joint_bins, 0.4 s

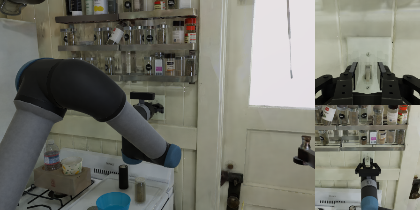R joints -206 -57 98 -220 -73 0, 779 -148 372, 99 -15 0, -15 -99 -1, 26. Camera -345 -324 598, 97 14 -19, 14 -99 0

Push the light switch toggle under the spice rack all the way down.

126 115 139 130 130 127 177
